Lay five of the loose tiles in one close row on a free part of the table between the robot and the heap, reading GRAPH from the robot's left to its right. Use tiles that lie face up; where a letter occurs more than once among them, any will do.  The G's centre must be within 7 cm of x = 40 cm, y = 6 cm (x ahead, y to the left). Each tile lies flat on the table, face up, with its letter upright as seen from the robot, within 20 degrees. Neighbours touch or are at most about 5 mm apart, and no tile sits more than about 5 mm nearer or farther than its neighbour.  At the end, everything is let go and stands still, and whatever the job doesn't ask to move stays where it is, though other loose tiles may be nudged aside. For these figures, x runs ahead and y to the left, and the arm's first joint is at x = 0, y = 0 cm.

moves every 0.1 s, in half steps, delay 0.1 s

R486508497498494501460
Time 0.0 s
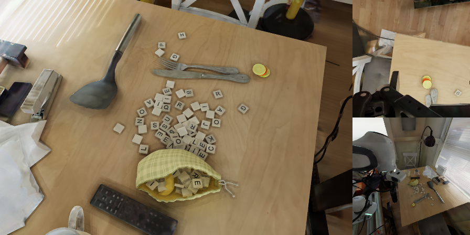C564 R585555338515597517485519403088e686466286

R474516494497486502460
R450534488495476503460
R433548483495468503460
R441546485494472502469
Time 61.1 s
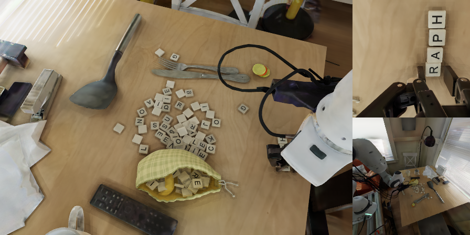C564 R555633286500600500600500494031e614472297

hold
hold
hold
R499488503500500500509
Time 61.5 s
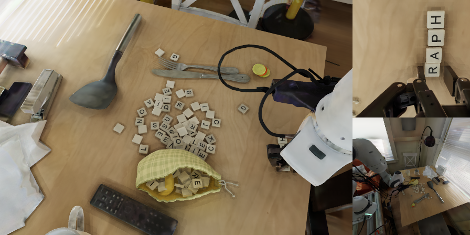C564 R555633286501600500600499494031e614472297

R497476507500500500509
R488462525501510502507
R480450545501518502500
R472448565501532502500
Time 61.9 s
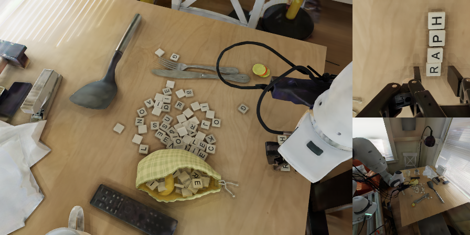C564 R554632287501600499600499491040e615472298

R467452579501542502500
R464464585503548501500
R463476587503550501500
R462488589503554501500
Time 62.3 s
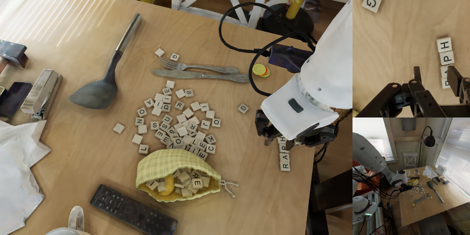C564 R549626299501600499596499472039e619470300

R459498589503556501500
R460512586502556499500
R461524578502552499500
R467528562500544500500
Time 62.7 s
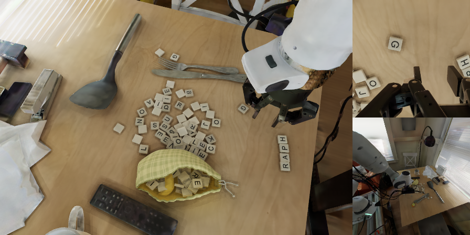C564 R544624312500600500586500449039e618471303

R471536549500536500500
R477536540502530499500
R478534535502526499500
R482530530502522499500
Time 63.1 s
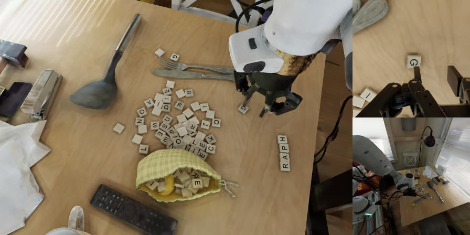C564 R540627319500600499577499436039e614474306

R484530523502516499500
R486528519503510501500
R490528517503508501500
R491526516503506501500
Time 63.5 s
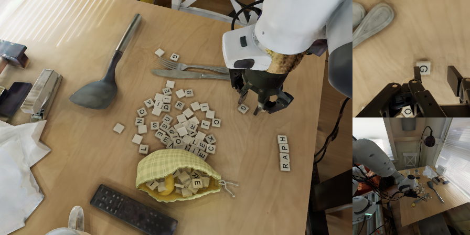C564 R539630321501600499573498432039e611476307

R492526513503506501500
R491526511502506503500
R491522511502506503500
R492518510502504503500
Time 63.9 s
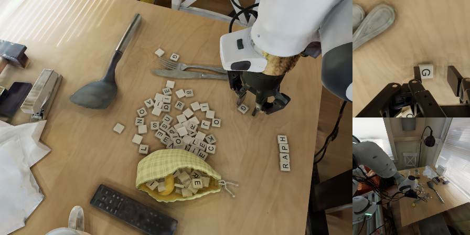C564 R539632322502600498573498432039e609477308

R492514510504504502500
R492512510504504502500
R492510510505504504500
R494510512504504502500
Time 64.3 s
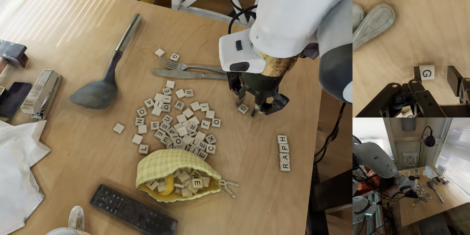C564 R538633322502600498573497431039e608478308

R494510509504504502500
R496508505
R496506501
hold
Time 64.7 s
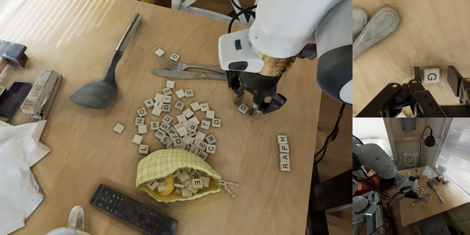C564 R538634323501600499571499430039e607479309

hold
hold
R501496502
R503498501
